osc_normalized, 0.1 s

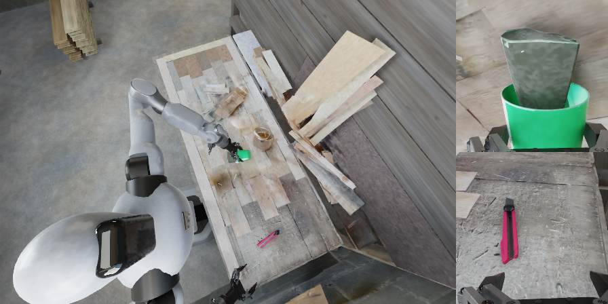R 297 -334 99, 78 20 -60, 26 -97 2, 90. L 427 269 55, 53 -33 -78, 29 94 -19, 74. Camera 268 19 1044, 7 29 -95, 97 -25 0

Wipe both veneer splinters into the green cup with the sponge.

[0.000, 0.000, 0.000, 0.000, 0.000, 0.000, -1.00, 0.047, -0.014, 0.001, 0.005, 0.010, -0.004, 0.25]
